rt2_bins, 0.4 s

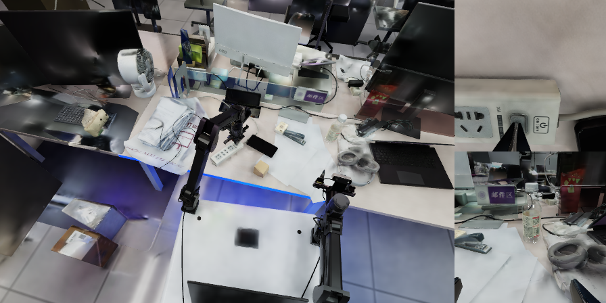R 245 -313 167, 100 -5 -5, -5 -100 -3, 88. L 393 170 50, -1 0 -100, 82 -58 -1, 0. Camera -362 27 1106, 54 14 -83, 25 -97 0

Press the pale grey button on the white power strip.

0 128 128 128 128 128 128 0 128 128 127 128 128 128 255
